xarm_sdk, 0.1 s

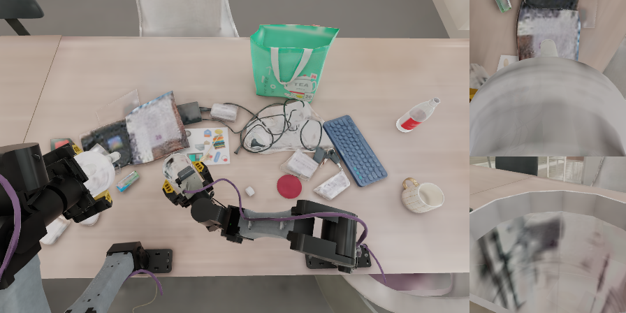R 236 166 147, 81 57 -14, 58 -81 1, 82. L 175 319 344, 61 4 -79, 72 40 57, 90. Camera 4 21 850, 37 -2 -93, -3 -100 1
right.set_servo_cartesian([236.4, 165.9, 147.4, 174.6, -81.9, 41.0])
right.set_gripper_position(751)
left.set_servo_cartesian([174.5, 319.0, 343.7, 144.4, 12.5, 110.5])
left.set_gripper_position(822)

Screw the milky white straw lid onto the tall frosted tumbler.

right.set_servo_cartesian([240.4, 157.3, 122.2, 169.6, -81.1, 42.8])
right.set_gripper_position(658)
left.set_servo_cartesian([174.5, 319.1, 343.7, 144.4, 12.5, 110.6])
left.set_gripper_position(762)
